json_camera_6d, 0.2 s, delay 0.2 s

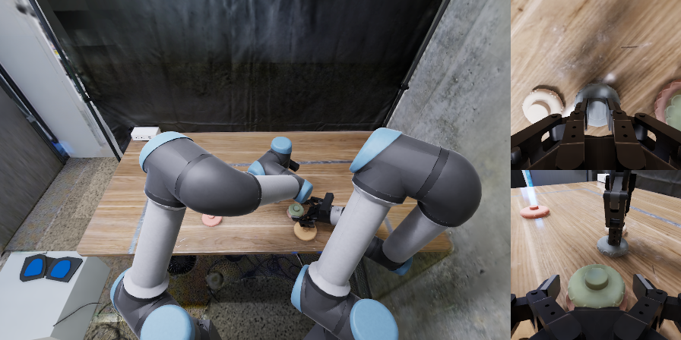R 178 169 1061, -80 -4 59, 47 -65 59, 85. L 95 102 1115, -1 67 74, 73 51 -45, 20. Camera 930, 0 -68 -74
{"right": {"position": [0.178, 0.169, 1.061], "rotation": [-0.359, -0.758, -0.544, 0.474, -0.650, 0.594], "gripper": 0.085}, "left": {"position": [0.095, 0.102, 1.115], "rotation": [0.680, -0.541, 0.494, 0.733, 0.507, -0.453], "gripper": 0.020}}

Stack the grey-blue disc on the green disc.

{"right": {"position": [0.178, 0.169, 1.061], "rotation": [-0.360, -0.758, -0.544, 0.474, -0.651, 0.593], "gripper": 0.085}, "left": {"position": [0.092, 0.084, 1.095], "rotation": [0.681, -0.536, 0.498, 0.732, 0.504, -0.459], "gripper": 0.000}}
